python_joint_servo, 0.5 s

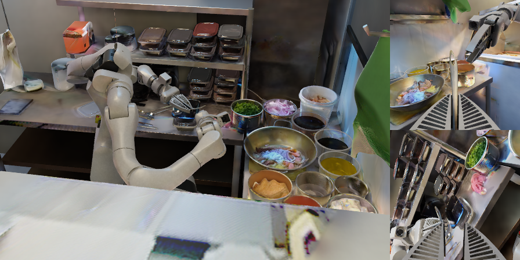R joints -66 -65 3 -121 156 -66 -28, 342 -20 271, 8 91 -40, 32 -40 -86, 31. L joints 138 25 -40 -149 -33 2 -50, 294 130 226, 60 -78 -20, -80 -59 -9, 9. Camera 105 -1482 1219, 11 82 -56, 99 -13 0
right.servo_j([-1.160, -1.129, 0.053, -2.116, 2.726, -1.160, -0.489])
right.gripper.move(0.031)
left.servo_j([2.414, 0.430, -0.694, -2.599, -0.572, 0.027, -0.876])
left.gripper.move(0.009)

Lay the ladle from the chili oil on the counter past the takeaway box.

right.servo_j([-0.756, -1.243, -0.336, -1.952, 2.798, -1.272, -0.437])
right.gripper.move(0.100)
left.servo_j([2.623, 0.159, -0.808, -2.603, -0.613, -0.179, -0.960])
left.gripper.move(0.000)
